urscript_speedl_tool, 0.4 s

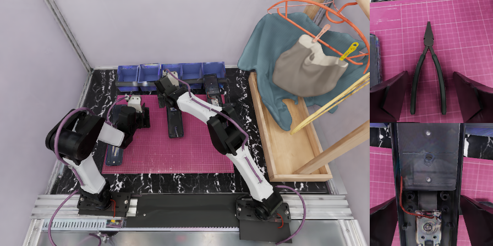R -66 813 606, -5 70 72, 99 -4 11, 86. L -228 836 530, 8 47 88, 100 0 -9, 70. Camera 857, -1 86 51, 100 1 0

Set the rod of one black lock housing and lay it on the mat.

speedl(in_tool([0.000, -0.001, 0.001, 0.00, 0.01, 0.00]), a=5) # right
rq_move(0) # right
speedl(in_tool([0.000, 0.004, 0.000, 0.00, 0.00, 0.00]), a=5) # left
rq_move(50) # left
